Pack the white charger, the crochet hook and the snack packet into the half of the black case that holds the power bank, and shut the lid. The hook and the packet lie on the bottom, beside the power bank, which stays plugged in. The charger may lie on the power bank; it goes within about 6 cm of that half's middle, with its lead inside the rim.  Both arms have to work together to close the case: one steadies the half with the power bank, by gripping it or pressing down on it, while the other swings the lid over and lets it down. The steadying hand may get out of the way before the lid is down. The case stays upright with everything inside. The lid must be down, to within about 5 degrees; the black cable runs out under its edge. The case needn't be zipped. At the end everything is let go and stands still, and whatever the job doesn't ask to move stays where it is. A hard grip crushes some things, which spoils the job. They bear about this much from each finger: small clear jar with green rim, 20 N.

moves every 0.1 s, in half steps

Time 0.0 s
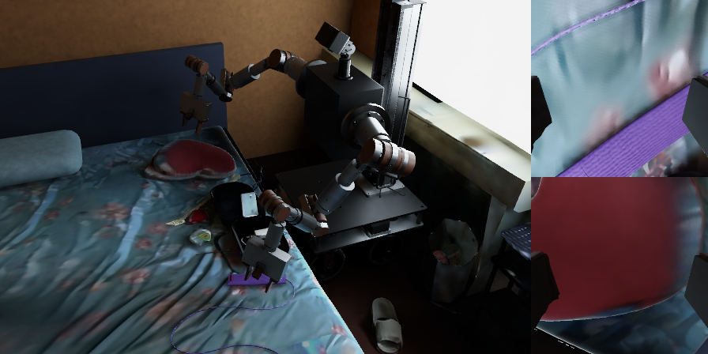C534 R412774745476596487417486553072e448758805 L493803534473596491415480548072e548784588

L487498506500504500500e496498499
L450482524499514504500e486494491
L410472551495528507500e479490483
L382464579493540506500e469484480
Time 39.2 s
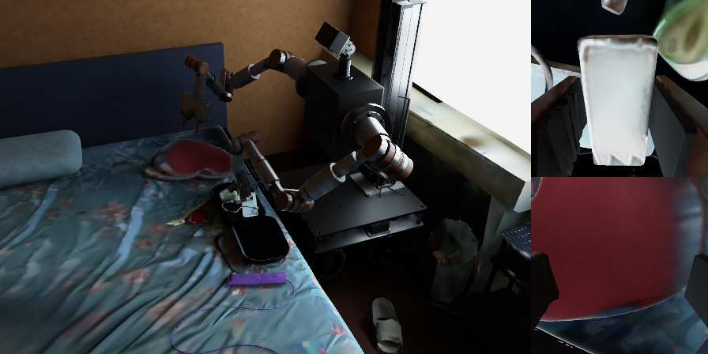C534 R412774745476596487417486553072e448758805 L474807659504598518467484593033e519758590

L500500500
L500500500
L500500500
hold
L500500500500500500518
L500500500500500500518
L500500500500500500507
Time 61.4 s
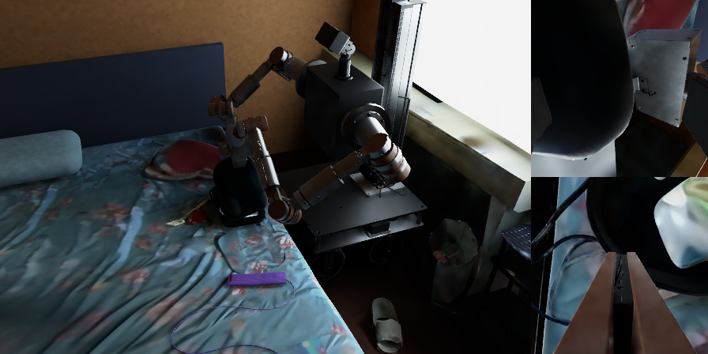C534 R471797691511598486417502445000e455769764 L467754658484575564475434571072e513744559

R487488523 L496508511e502512518
R488488521 L496508511e501514520
R490486522 L498506512499500502500
R490486522e477478528 L498506512
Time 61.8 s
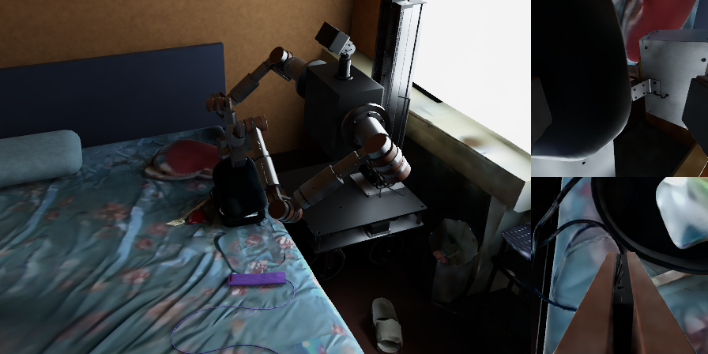C534 R469794695511598486417502445000e453767768 L466755661483575563475434571072e513745562

R490488522e473474531 L496508511
R486488525 L495510513
R487488523 L495510513
R489488524 L495510513499500502500
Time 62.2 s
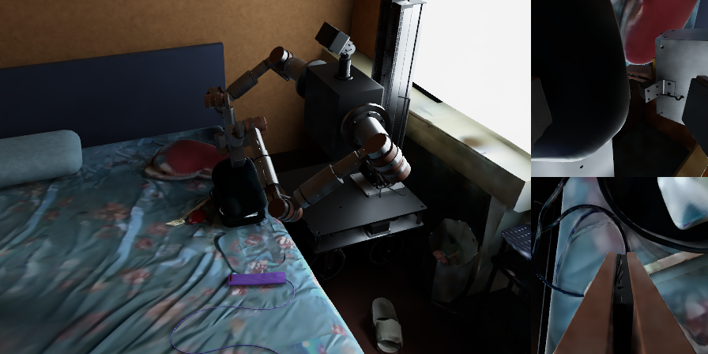C534 R466792700511598486417502445000e449763773 L465757663483576563475435571072e513746564

R489488524 L495512513e504514519
R489490524e479476533 L494512515e505516521
R489490524e478472535 L496512516
R486488527 L494512515499500502500
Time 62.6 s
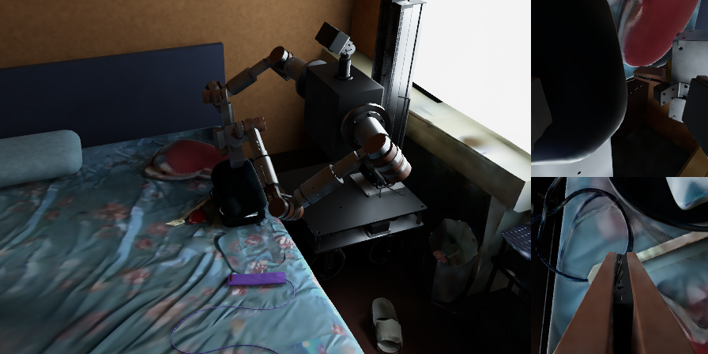C534 R464789705511598486417502445000e446759779 L463760666482576563475435571072e513748568

R490490522 L496510511
R494496511 L495514513497500501500
L494520515
Re491486507 L495522518496500500500
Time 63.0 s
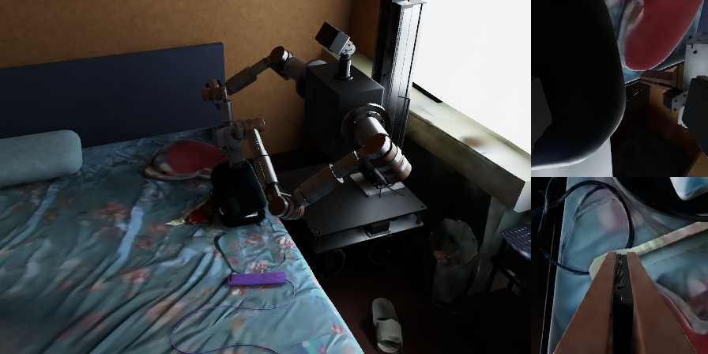C534 R463788707511598486417501445000e445758781 L462763669481576562475436572072e513749570

Re491484507 L494524515
L494522517496500500500
L494524517496498500500
L494522517496500500500
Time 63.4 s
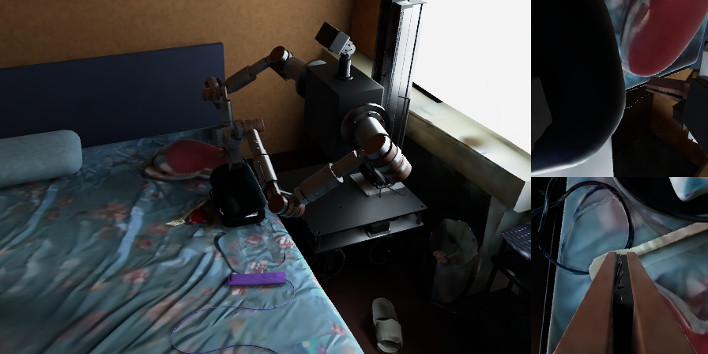C534 R463788707511598486417501445000e444757782 L461768672481578559474438574072e513749574

L496514509
L497516507496500500500
Re491486507 L497524507e506512519
Re491484507 L499526508494500500500e507514522
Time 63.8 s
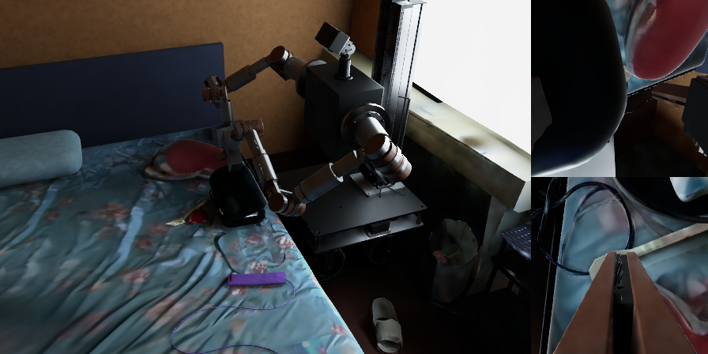C534 R463788707511598486417501445000e443756782 L460772674480580556473440576072e513750577

L499528508494500498500
L496526509496500500500
L497528507496500500500
L499526508494500500500
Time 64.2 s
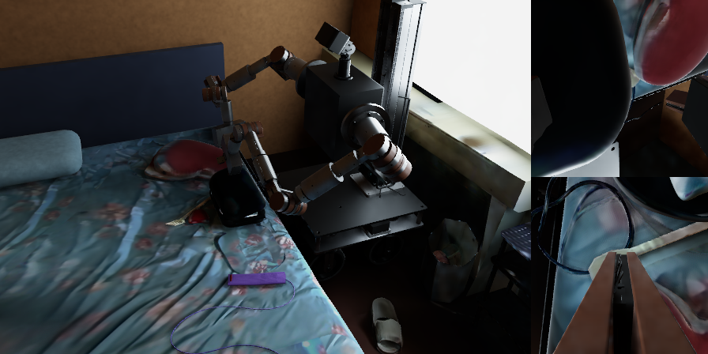C534 R463788707511598486417501444000e443755783 L459778676480582553472443578072e514751580

L498528506494500500500
L499528504494500500500
Re492484505 L499528502
Re491484507 L501524503496500500500e510516519
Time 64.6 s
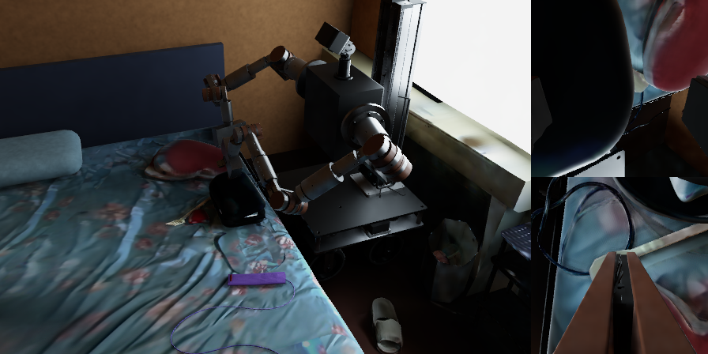C534 R463788707511598486417501445000e442754783 L459784676480585550472447580072e515752582

L501524503494500500500e509514521
L500520504
L499518502496500499500
L500512500
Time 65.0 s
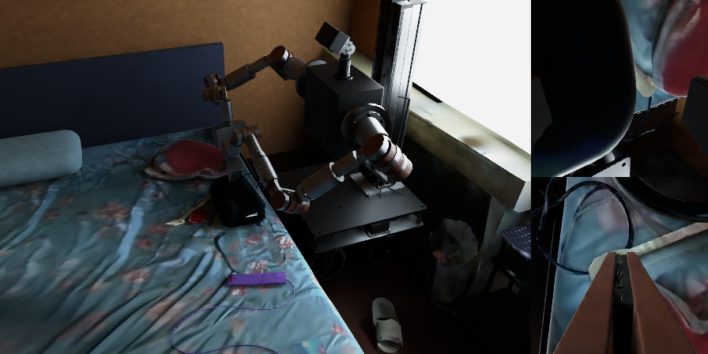C534 R463788707511598486417501445000e442753784 L459788677481586547471449581072e516754585

L501510503
Re492486505 L500512500497502501500
Re492484505 L500514500
L500512500497500501500e508512514
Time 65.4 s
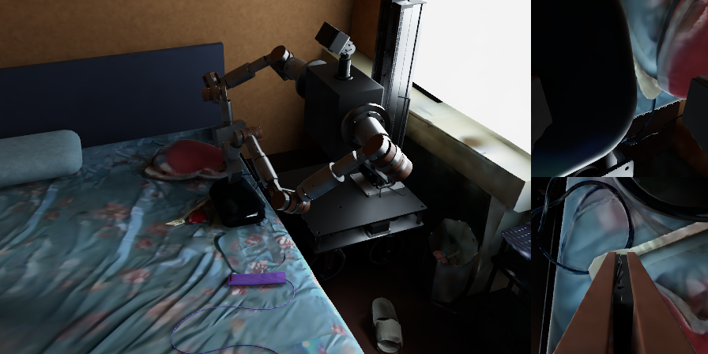C534 R463788707511598486417501444000e441751784 L459790677480587546471450582072e516754585

L502512501e510512514
L503510503498500499500
L500508500
L500506500
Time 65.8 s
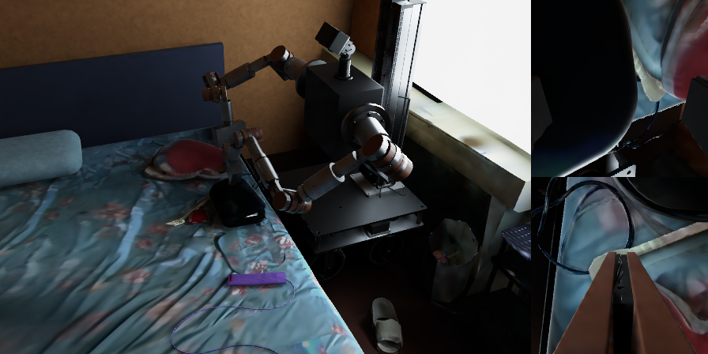C534 R463788707511598486417501444000e441751784 L459792677480587545470451582072e517756587

L501500498
Re492484505 L501496498
Re492484505 L501494498
L501494498
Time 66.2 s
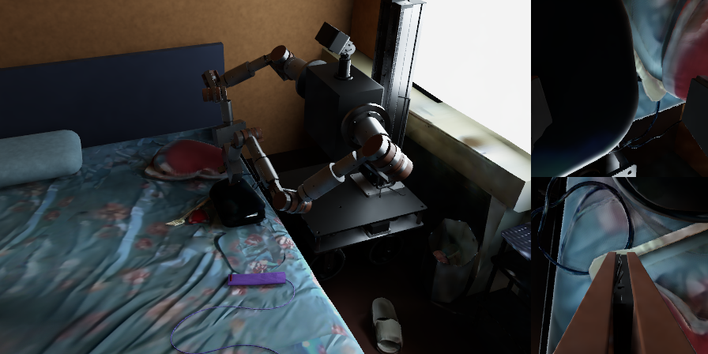C534 R463788707511598485417501444000e440749785 L459792677480588544470452582072e517756587

hold
L500496500
L500494500
L501494498
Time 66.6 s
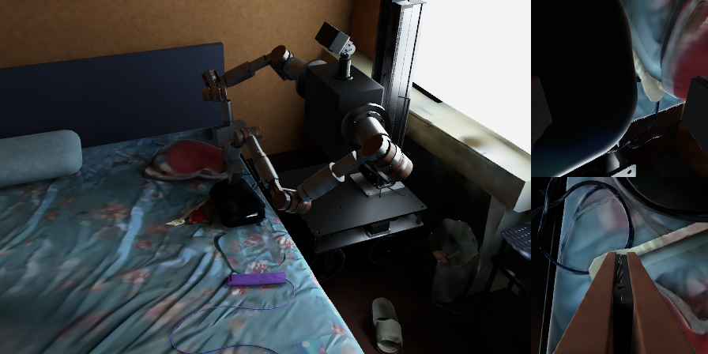C534 R463788707511598486417501444000e440749785 L459791677480588544470452582072e517756587

Re494486504 L501496498
Re492484505 L501496498
L500496500
L500496500
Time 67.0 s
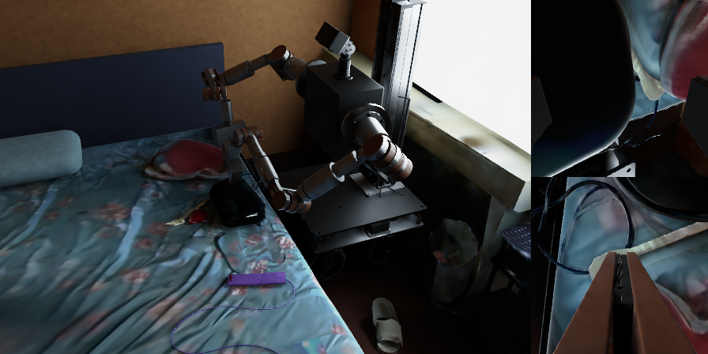C534 R463788707511598486417501444000e439747786 L459790676480588544470452582072e517755587

L501494498
L501496498
hold
hold
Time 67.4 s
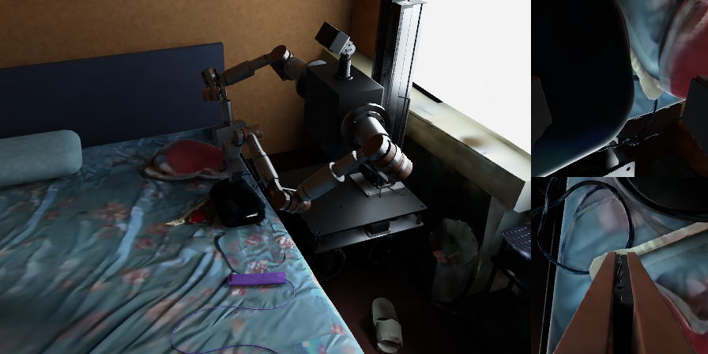C534 R463788707511598486417501444000e439747786 L459789676480588544470452582072e516755586

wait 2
L504466489
L510432478
L513420466
L516426457
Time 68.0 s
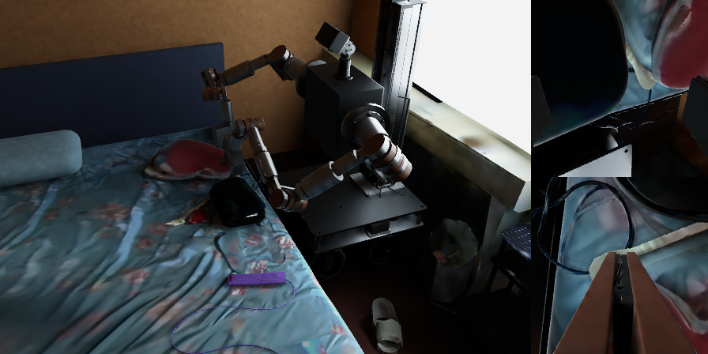C534 R463788707511598486417501444000e439747786 L462776671481588544471452583072e514751583

L519434450
L521438446
L512464468
L501490492
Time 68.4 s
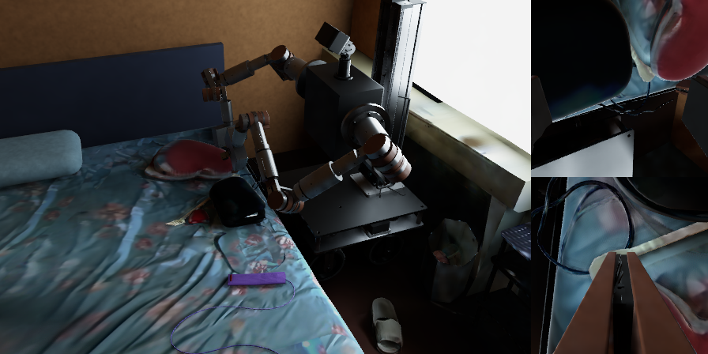C534 R463788707511598486417501444000e439747786 L465766662480587544471452582072e512748577

hold
hold
R490462522500500500540
R480424546500500500540
R482448530499500502540
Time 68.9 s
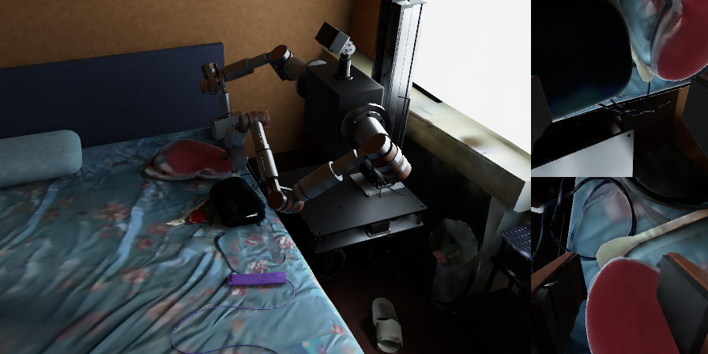C534 R461780712511598486417502445046e437742789 L465766662480587544471452582072e512748577

R492486505499500502533
R500498500500500500521
R500500500500500500505
hold
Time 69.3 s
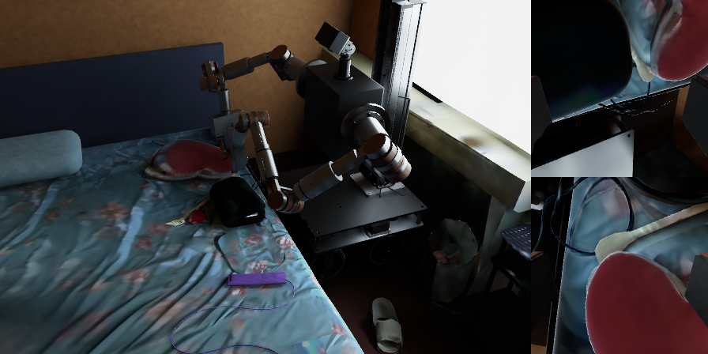C534 R460779713511598486417501445072e436741790 L465766662480587544471452582072e512748577

hold
hold
hold
hold
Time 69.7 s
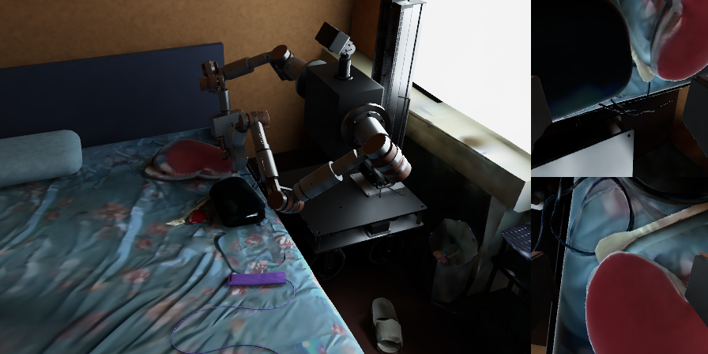C534 R460779713511598486417501445072e436741790 L465766662480587544471452582072e512748577

hold
hold
hold
hold
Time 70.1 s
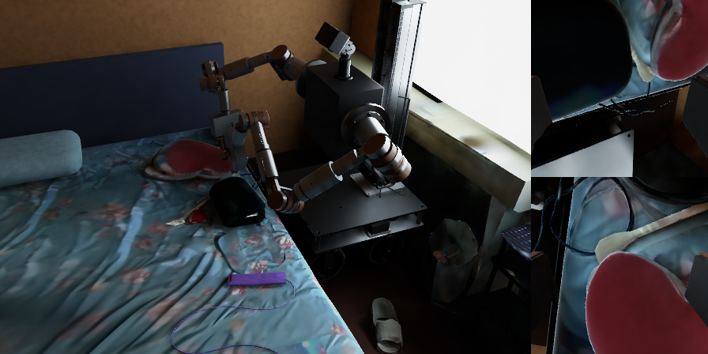C534 R460779713511598486417501445072e436741790 L465766662480587544471452582072e512748577

hold
hold
hold
hold
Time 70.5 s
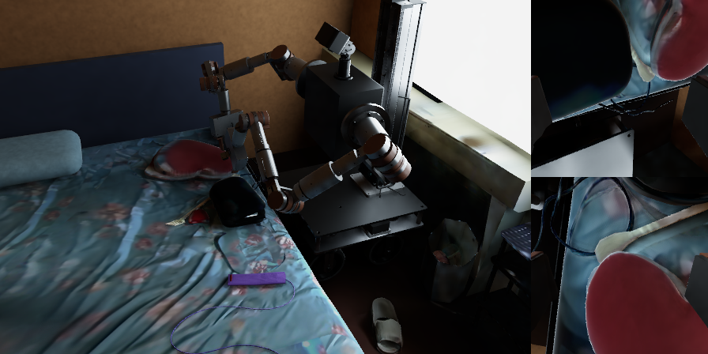C534 R460779713511598486417501445072e436741790 L465766662480587544471452582072e512748577

done
